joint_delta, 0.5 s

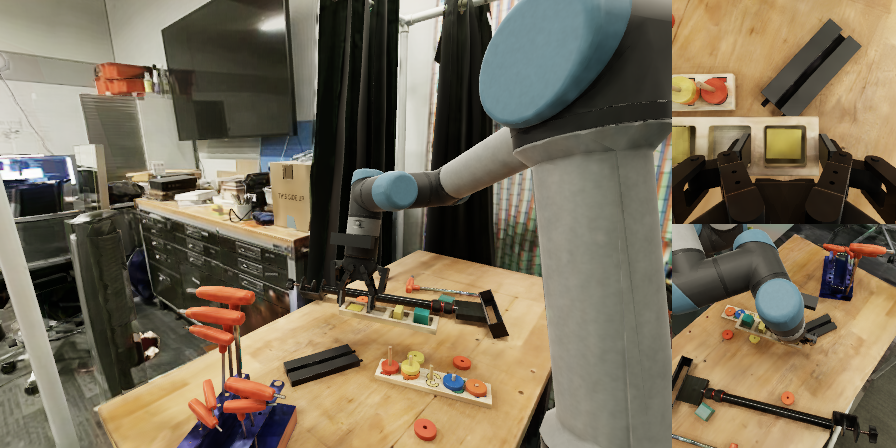R joints -206 -76 101 -103 -78 -137, 535 -52 109, -10 27 -96, 94 35 1, 58. Camera 84 462 465, 68 -69 -24, -71 -70 -2

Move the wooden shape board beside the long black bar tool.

R497643429455469363460
